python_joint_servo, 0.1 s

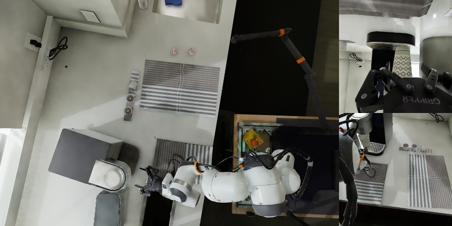R joints -20 16 30 -130 -142 140 148, 667 55 106, 89 -22 -40, 24 97 -1, 88. Camera 508 -186 1429, 0 -8 -100, -100 -4 0
arm.servo_j([-0.355, 0.287, 0.524, -2.268, -2.471, 2.439, 2.590])
arm.gripper.move(0.088)

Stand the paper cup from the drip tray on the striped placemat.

arm.servo_j([-0.357, 0.303, 0.523, -2.248, -2.463, 2.453, 2.584])
